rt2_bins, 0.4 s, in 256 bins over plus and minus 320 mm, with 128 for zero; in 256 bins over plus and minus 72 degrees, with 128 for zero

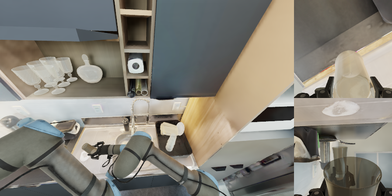R 450 434 159, 8 98 -18, -100 9 0, 65. L 503 724 195, 0 -11 -99, 87 -50 6, 56. Camera 51 4 1042, 78 -8 -62, -8 -100 3

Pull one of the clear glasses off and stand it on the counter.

0 128 128 128 128 128 128 184 124 156 100 136 128 128 207
